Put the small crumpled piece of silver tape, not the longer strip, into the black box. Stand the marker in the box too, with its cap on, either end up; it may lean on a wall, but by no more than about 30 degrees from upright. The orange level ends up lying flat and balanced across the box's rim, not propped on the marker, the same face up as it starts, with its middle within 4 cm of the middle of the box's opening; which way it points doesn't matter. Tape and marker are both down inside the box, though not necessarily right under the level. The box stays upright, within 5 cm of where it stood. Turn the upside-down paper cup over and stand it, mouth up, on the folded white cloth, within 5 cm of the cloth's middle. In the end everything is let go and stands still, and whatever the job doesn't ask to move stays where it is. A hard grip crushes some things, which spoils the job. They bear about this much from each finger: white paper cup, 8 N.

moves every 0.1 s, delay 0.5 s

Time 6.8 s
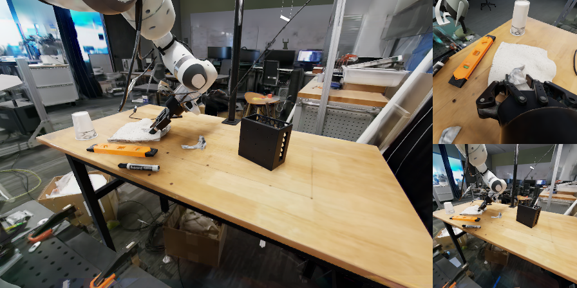C526 R436576431430569483476499597051e446473344

R502501497
R502501497
R502501497
R502501497
R502501497
R502501497
R502501497
R502501497
R502501497
R502501497
R502501497
R504487497500498498490
R506472496501497495490
R522458490502494490490
R536446483503492485490
R544448478503491485490
R545456475503492487490
R543467473502493489490
R529480477500495493490
R529483477500495493490
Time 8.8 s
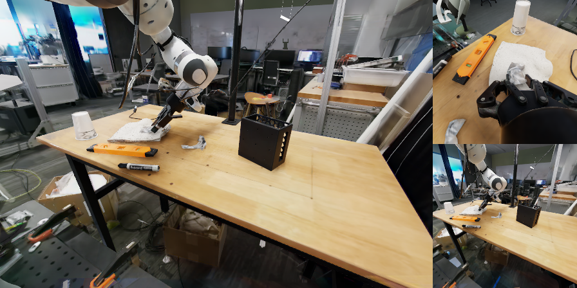C526 R439572431434573483473499596049e445470343

R531482477501494493490
R537479476502494492490
R529480479501495493490
R531478479502495493490
R532478478502494492490
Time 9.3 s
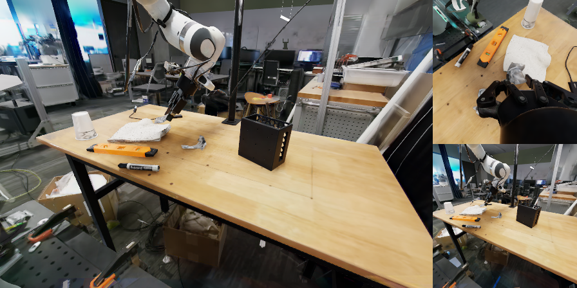C526 R456560426447583482466499594049e443462337

R537478477502494492490
R529481481502496493490
R530481481502496493490
R533481481503495492490
R538479480503494491490
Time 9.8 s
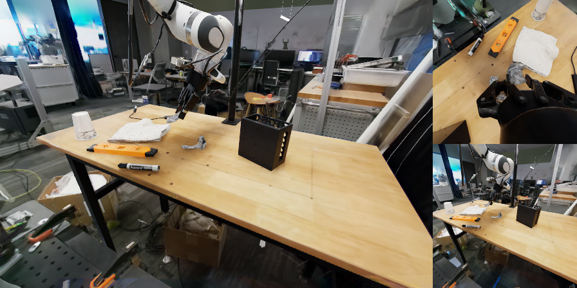C526 R470555420456588482460499592049e444459333

R530482484503495492490
R532482484503496492490
R534482483504495491490
R539481481504495491490
R530483484504496493490
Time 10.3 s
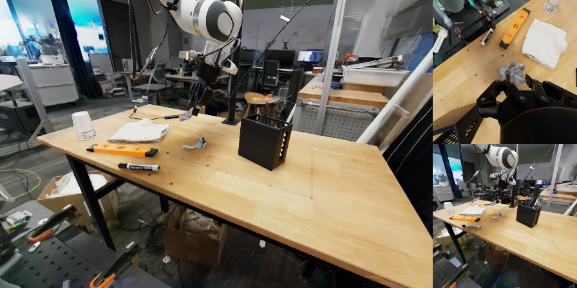C526 R482551415463591483456499590049e444456330

R531482484504496492490
R534482484504495491490
R539480482504494490490
R530483485503495492490
R531482484504495493490
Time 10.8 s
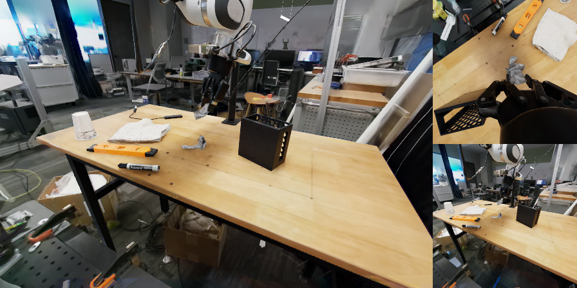C526 R496545409472595485452499587049e445454326

R533482484504495492490
R539480482505494491490
R530483485504496492490
R531482485504496492490
R533482484504495492490
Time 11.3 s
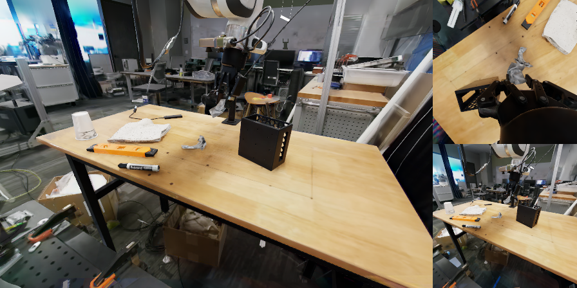C526 R509540405480597489447499585049e446452323

R538480483505494491490
R530483486504495493490
R530484485504495492490
R529485487504495492490
R529486488504495492490
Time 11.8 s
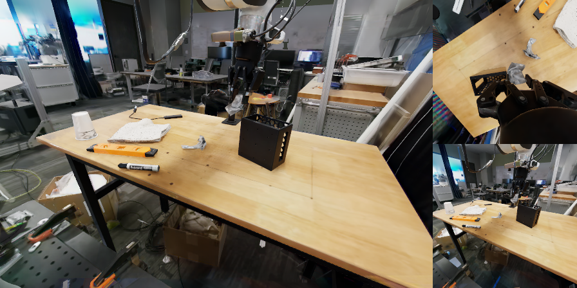C526 R523536400489599494443499582049e447450320

R524487489504496493490
R520491490504496493490
R516494491504496493490
R512496492503496494490
R509496493503496494490
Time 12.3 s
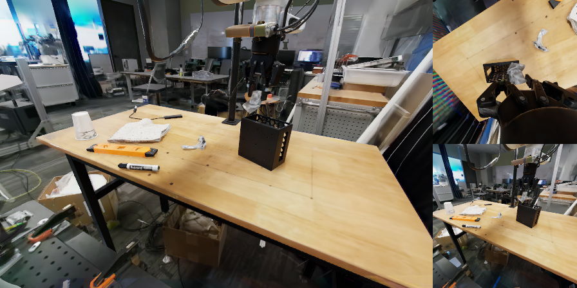C526 R535532395497600499439498579049e448449317

R507496494502496495490
R504497495502496495490
R503499495503497495490
R502501496503497495490
R500501496503497496490
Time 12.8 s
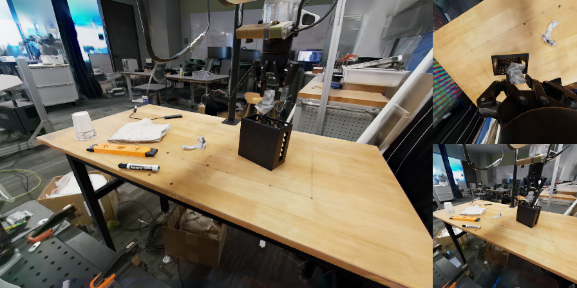C526 R543531393503600504436498577049e448448315

R498498496502498497490
R497495497501498498490
R497493498
R497492499
R497492499
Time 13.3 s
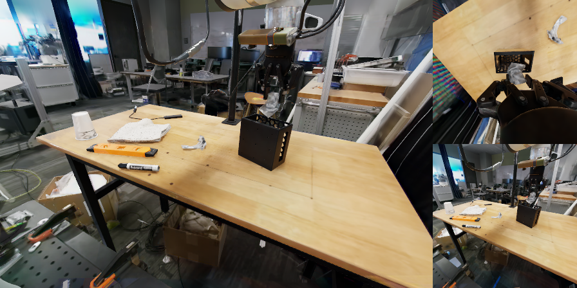C526 R545533392506600507434499575049e448448314

R497494499
R498496499
hold
hold
hold
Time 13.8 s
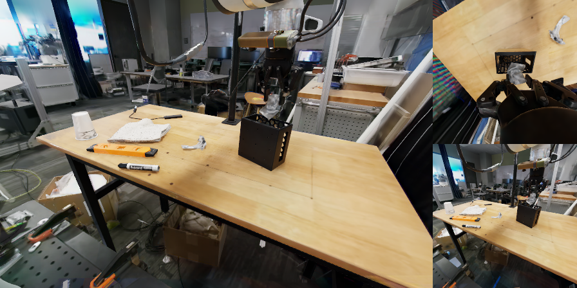C526 R545534392507599508433499574049e447447313

hold
hold
hold
hold
hold
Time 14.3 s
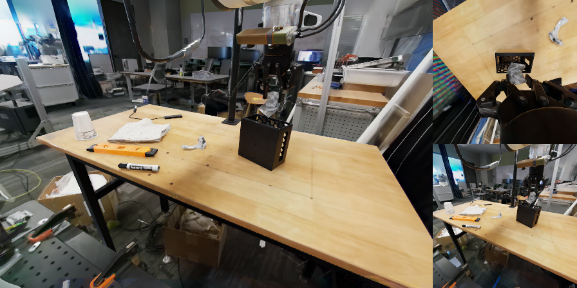C526 R544532391508599508432499573049e447446312

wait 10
R501513501
R500526501
R498538499
R495546497
R493546496
R493540496
R493531496
R493524497
R494519497
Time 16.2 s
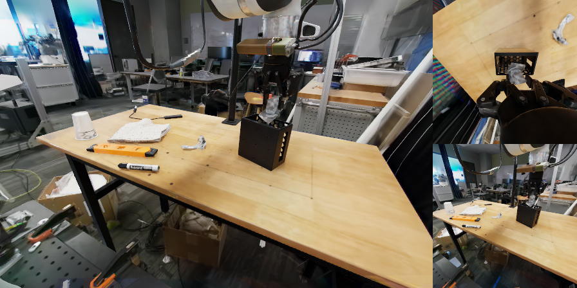C526 R545541392508599508432500573049e448447313

R494516498
R495514498
R495511498
R495510499
R495510499
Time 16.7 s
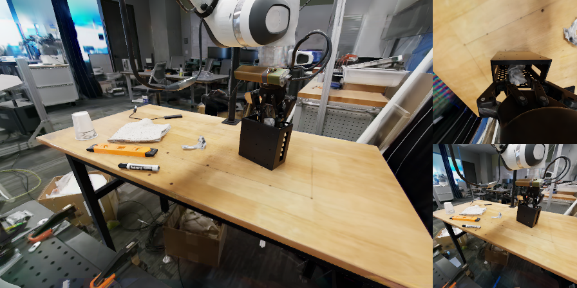C526 R544553391508599508432500573049e450449315

R495510499
R495509498
R495507498
R495504498
R496502498501500500514
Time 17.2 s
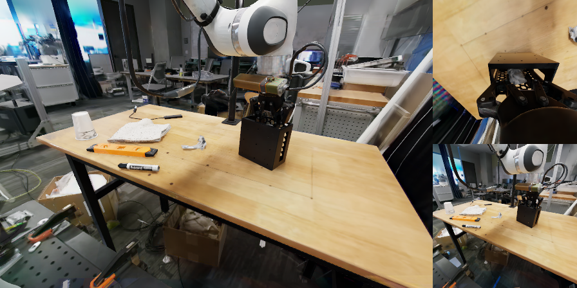C526 R544558391508599508432500573049e451450316

R496501498
R495501498
R495500498501500500496
R495500498500500500494
R495500498500500501494
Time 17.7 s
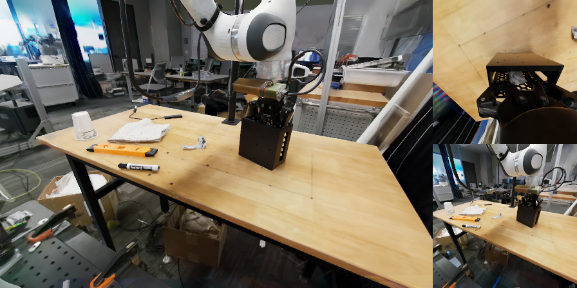C526 R544560391509599508432500573049e452451316

R496498498
R498496499
R499495500
R499496500
hold
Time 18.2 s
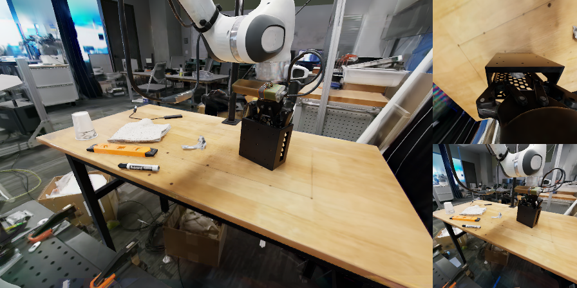C526 R543561390509599508432500573053e451451316

hold
hold
hold
hold
hold
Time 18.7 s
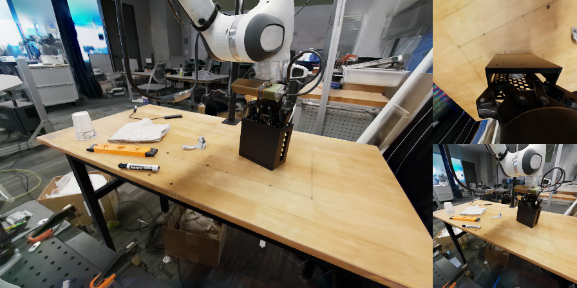C526 R543560390509599508432500573053e451450316

hold
hold
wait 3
R501485501500499499494
R501469501500499499494
R501448500500499500495
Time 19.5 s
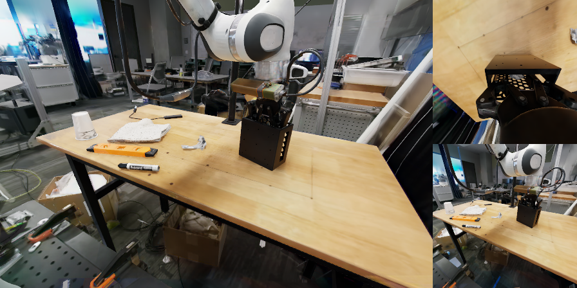C526 R542560390508599508432500574053e450450315

R501433500
R495436497496504504500
R489446495493509508500
R478471491490514511500
R470492490489516512500
R476505494491513509500
R473512494492513509500
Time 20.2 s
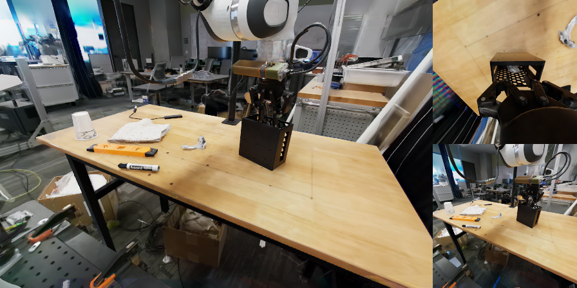C526 R542546390507599508432499574047e448447313

R470515492492513510500
R471516492493513509500
R468518490493514510500
R464520488492514511500
R467518488493513510500
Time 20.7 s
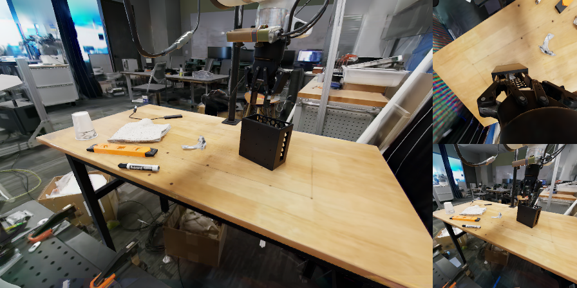C526 R531536385492600496443498582047e446445312

R465518488493514510500
R462517487493515511500
R464515487494514510500
R462515485494514510500
R460515483494514511500
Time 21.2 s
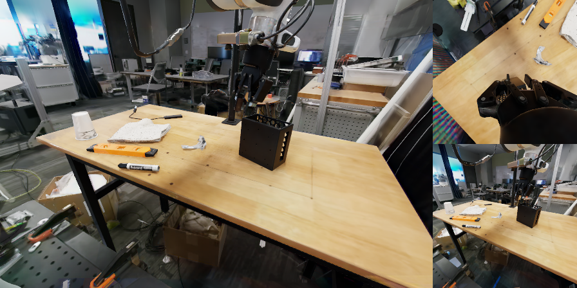C526 R519540381477597491455498589047e446445312

R464512483495514510500
R463513482495514511500
R461513481495515512500
R464512482496514510500
R463513481496515511500
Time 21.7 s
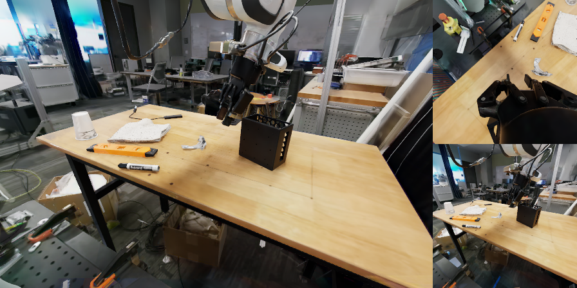C526 R505546378460591489468498595047e445445312

R460513481496516512500
R464511482496514511500
R466514483496514510500
R469515486497513509500
R472515488497512508500
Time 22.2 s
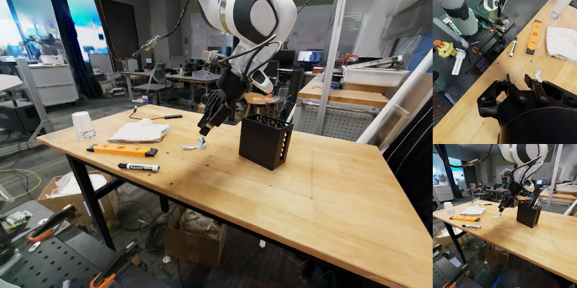C526 R489551372443582492483498598047e444444310

R480512490497510506500
R486512492497509504500
R490512495497509502500
R492512496497508502500
R495512497497507501500
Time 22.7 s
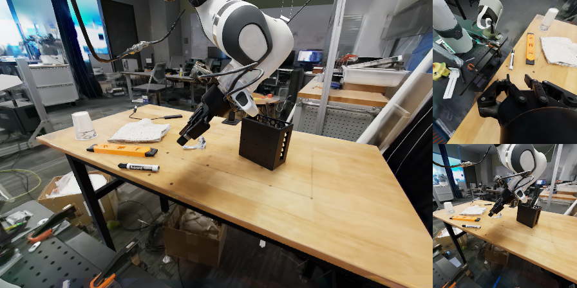C526 R475556368429571499496497600047e444443308

R498512497497507500500
R499513498497506499500
R500514498497506499500
R500515499497506499500
R502515499497506499500
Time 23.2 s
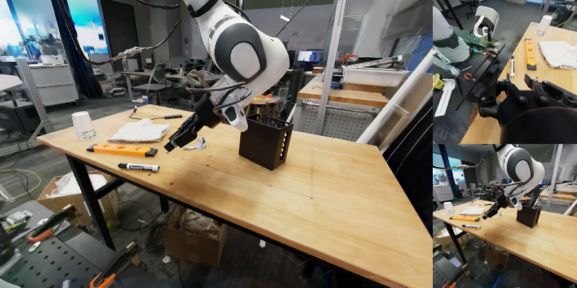C526 R470558367424565503502498600047e444443307

R504513499497505499500
R505512499497504498500
R506511499497504498500
R507511499497504497500
R507511499497504497500
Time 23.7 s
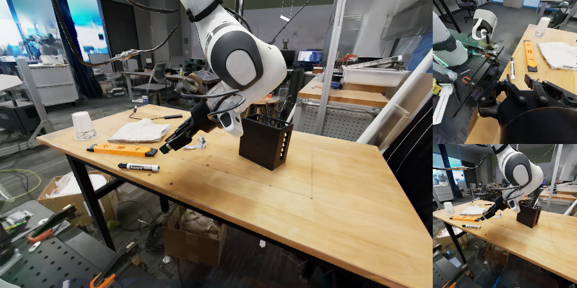C526 R467560366422563505505498600047e444443307

R505509499498503498500
R503506499
R501503500
hold
hold
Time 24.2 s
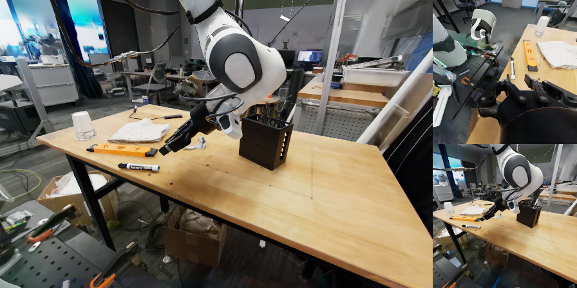C526 R467562366423563507507499600047e444443307

hold
hold
hold
hold
hold
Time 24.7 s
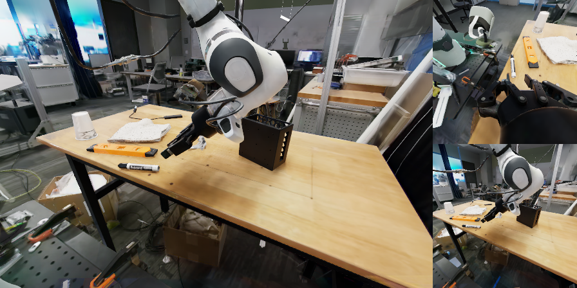C526 R468563366424564507509500600047e445443308

hold
R494509501
R487518502
R481527502
R476533502
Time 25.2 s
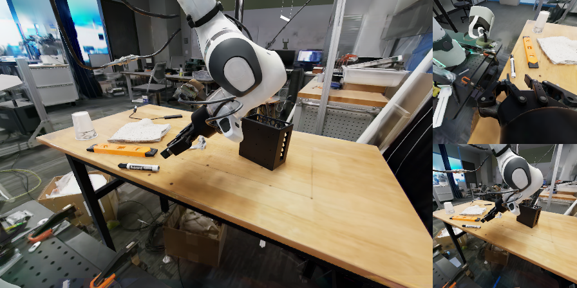C526 R468563366424564507509500600047e445443308

R478531501
R480527501
R485521501
R488516501502498501500
R492510501502498500500
R495506501503498500500
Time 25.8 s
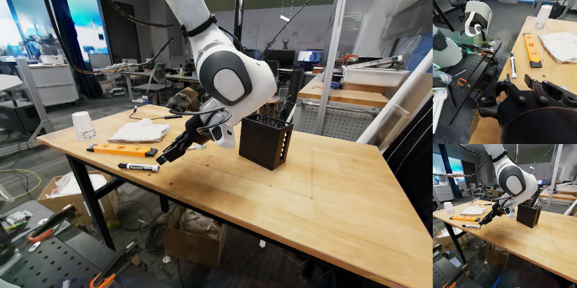C526 R462571367424565507511502599047e445444310

R497503501503498500500
R497502501503498501500
R497502501503498501460
R497502501503498501460
R498502500502498501460
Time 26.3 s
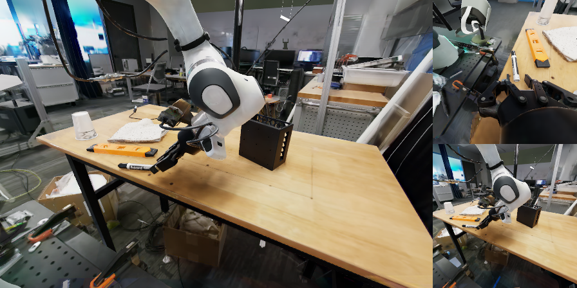C526 R459577367424565507511503599047e445445312

R499502500502499500465
R501501500501499500474
R501500499500500500483
R501501499500500500483
R501501499500500500483
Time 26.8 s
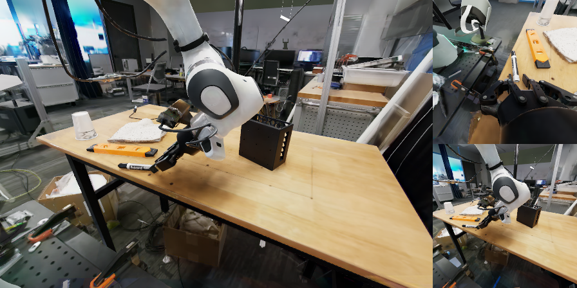C526 R458577367424564507510501600031e445445312

hold
hold
hold
hold
R501486500499501497490
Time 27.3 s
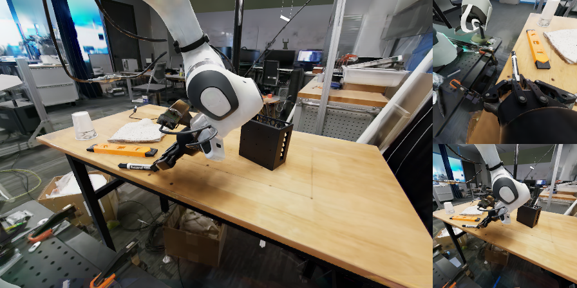C526 R458577367424564507509500600018e445445311

R502472500499503494490
R509451501497505489490
R514433501496508485490
R520421500494509482490
R522417497494509482490
R524419496493508483490
R524422495493508485490
R530427496492508485490
R536430498491509485490
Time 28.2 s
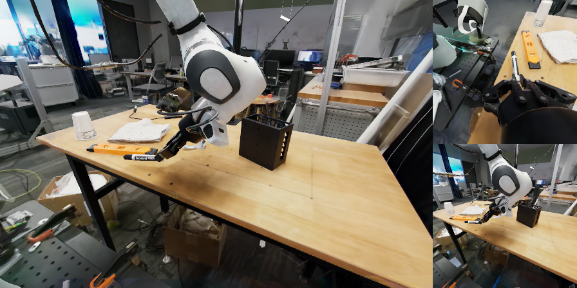C526 R462567370430570510514499599018e440441307

R545438500490510484490
R551444502488511482490
R551457502488511483490
R549468503488510484490
R542478504489509486490
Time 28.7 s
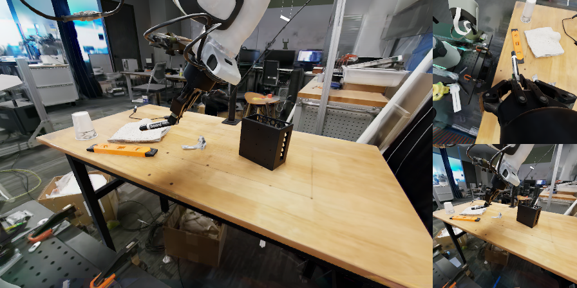C526 R476538372451586514525499597018e425433294

R544487507489509486490
R547492510489510485490
R544495510489509486490
R546495511489509486490
R548495511488509485490
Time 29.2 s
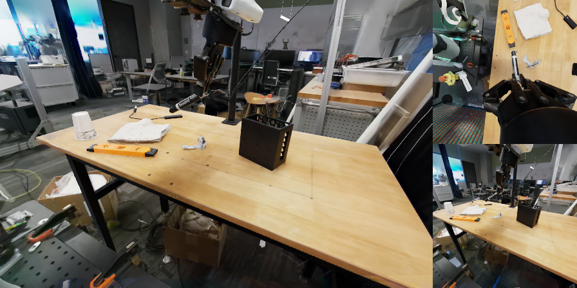C526 R494523373473596509536502593018e424433292

R545494511489509486490
R546492512489509486490
R549490512489510486490
R546489511489509486490
R547486511488509486490
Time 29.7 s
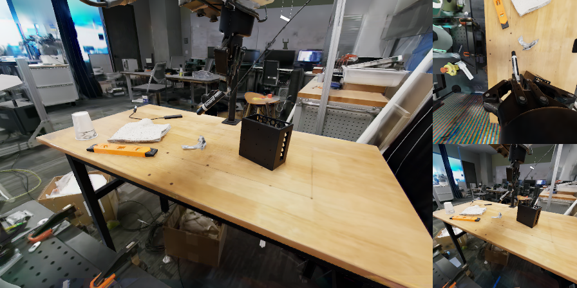C526 R509522375489599501544504590018e428434296

R548483510487509486490
R545482509487510487490
R544479508487510488490
R541479506487510488490
R537479505488509489490
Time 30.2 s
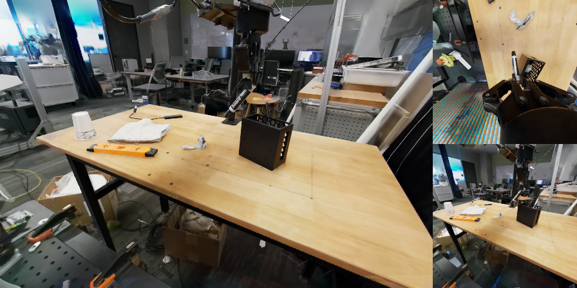C526 R525521378505599490553506585018e435438303

R530481505489508491490
R525485504489508491490
R521488503489508491490
R518490502489508491490
R516491502490507491490
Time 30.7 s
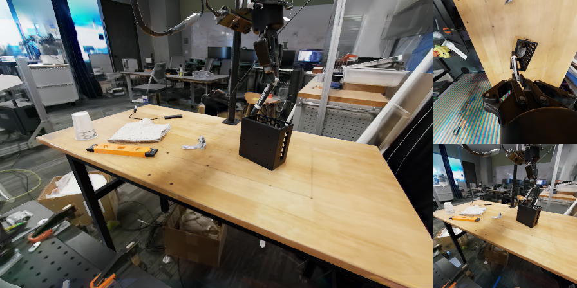C526 R540517381519596477560507579018e442444312

R513490501491506492490
R509492500492506493490
R506493499492506493490
R505495499492506493490
R503494498493505493490
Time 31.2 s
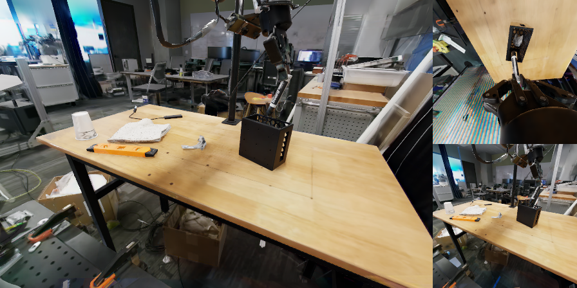C526 R548516382525591467566509575018e447450320

R502492498494505494490
R501489498495504495490
R501487497496504496490
R500487497497503496490
R500487497497503497490
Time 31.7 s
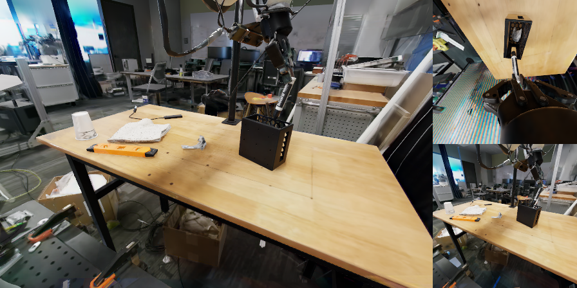C526 R551518383529587460569510572018e449454324

R499490499497503497490
R499493500498502498490
R500498500
R501501500
R502502499
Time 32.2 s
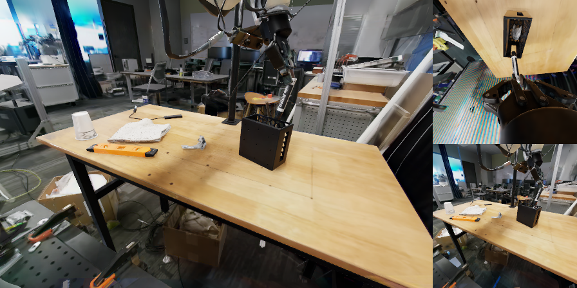C526 R552518383530585457570510570018e449455325

hold
hold
hold
hold
R500512498497499499490
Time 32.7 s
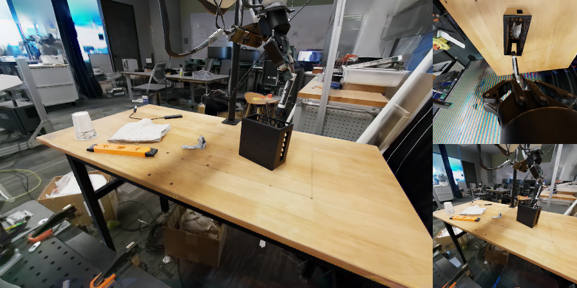C526 R551516383531583455572510568018e448456326

R500524497495499498490
R499537496495499498490
R497545497496499498490
R497547498
R497546498
R497542497
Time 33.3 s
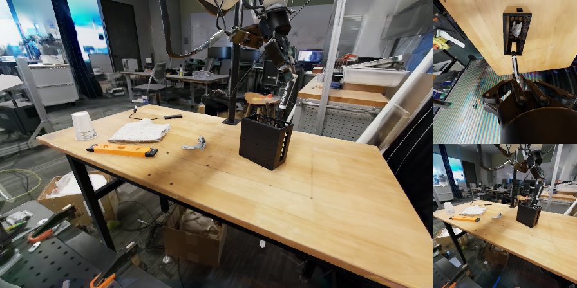C526 R552517382532583454572511568018e449456327

R497537497
R497531498
R498526498
R498522499
R499518499
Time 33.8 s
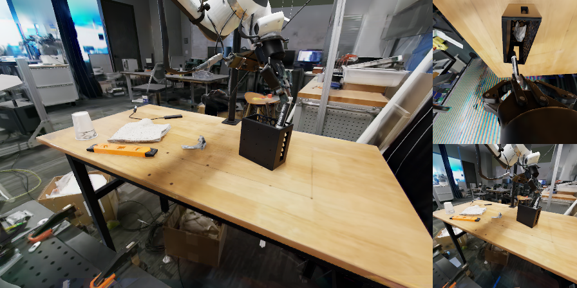C526 R551532381532580449573514567018e449459329

R499515499
R499513499
R499512500
R499512500
R499513500
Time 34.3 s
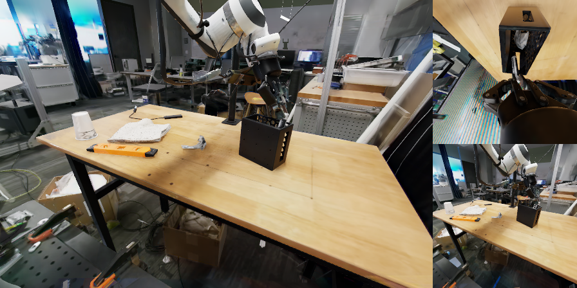C526 R551543381532580449572514567018e450460330

R500511500
R500509499
R500506500
R500504500502499499514
R499504500502499499507
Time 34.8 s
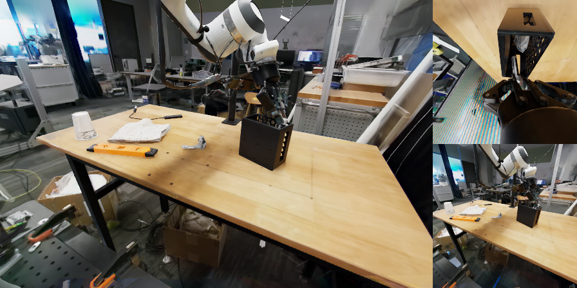C526 R550546381532580449572514567018e450460330

R499504500502499499507
R499503499
R497502498
R497500498
R497497498
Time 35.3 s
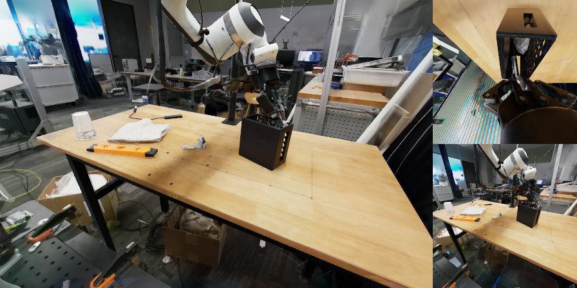C526 R551548381533580449572514568024e451461330

R497495499
R498496499
R499498500
hold
hold
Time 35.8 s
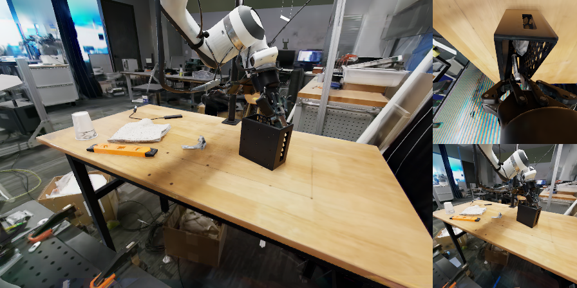C526 R551550381533580450572512568024e450460330

hold
hold
hold
hold
hold
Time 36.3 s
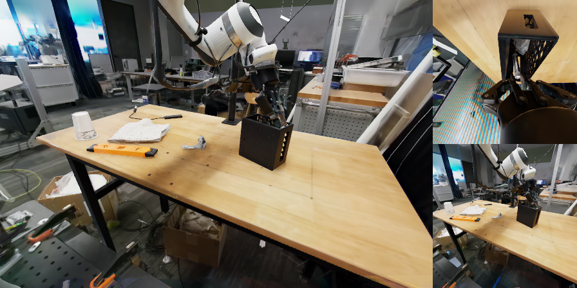C526 R550548380533580451572512568024e449459329

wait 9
R501485500
R501469500
R488458504506498505500
R473451506511495511500
R456459507513494514500
R444470506513494515500
R437482505511494514500
R448491502508495512500
R449496503508495511540
R449499505509495510540
